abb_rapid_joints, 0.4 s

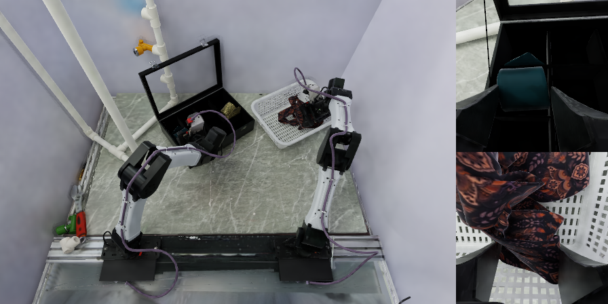R joints -15 143 133 -58 -21 -43, 537 -415 61, 42 25 -87, 52 -85 0, 68. L joints -40 121 73 2 -74 -39, 441 138 86, 77 61 -21, 60 -79 -11, 67. Camera -156 -20 969, 50 -2 -86, -1 -100 2
T_ROB_R: MoveAbsJ [-15.3,143.4,132.7,-58.4,-20.9,-43.1], vmax, fine, tool0;
T_ROB_R: g_MoveTo 68.1;
T_ROB_L: MoveAbsJ [-39.9,121.3,73.4,1.7,-73.6,-38.6], vmax, fine, tool0;
T_ROB_L: g_MoveTo 66.7;

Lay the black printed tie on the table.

T_ROB_R: MoveAbsJ [-16.2,140.8,137.9,-63.9,-23.5,-43.1], vmax, fine, tool0;
T_ROB_R: g_MoveTo 27.8;
T_ROB_L: MoveAbsJ [-40.6,117.8,74.4,-5.4,-73.4,-40.8], vmax, fine, tool0;
T_ROB_L: g_MoveTo 67.3;
